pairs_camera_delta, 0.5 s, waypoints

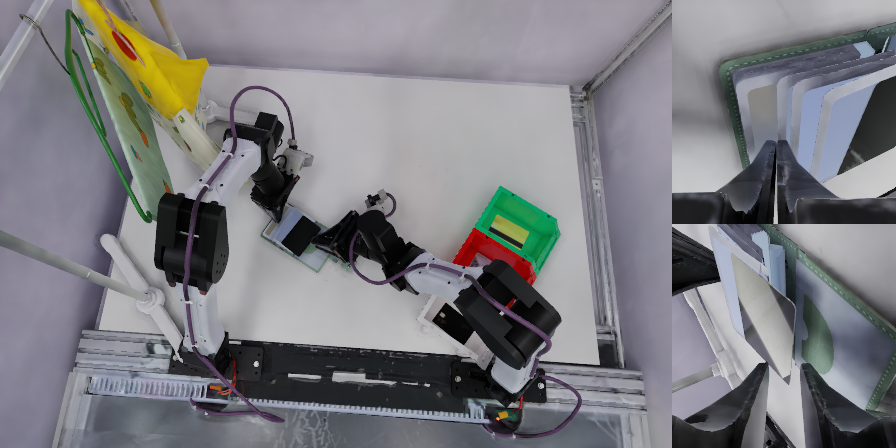R -38 39 960, -71 -27 65, 45 53 72, 18. L -135 -19 983, 26 45 85, 79 40 -46, 0. Camera 966, 0 -28 -96

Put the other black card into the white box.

R: position x=-8 y=+0 z=+8 rotation rx=+0.7 ry=+0.7 rz=+0.2 grip=+1 | L: position x=-2 y=+4 z=+10 rotation rx=+0.5 ry=-0.6 rz=+0.4
